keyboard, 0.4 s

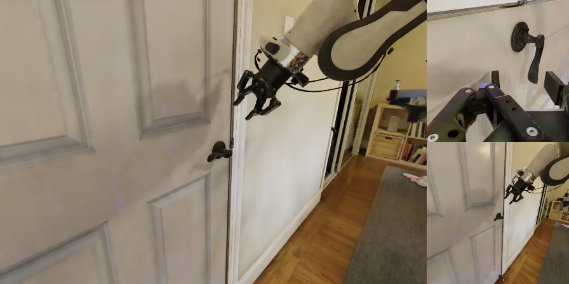R 89 110 635, -55 77 33, 55 63 -55, 55. Camera 382, 0 32 95, 100 0 0

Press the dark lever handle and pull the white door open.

> a43 f53 s23 k4 q1 l2 x1
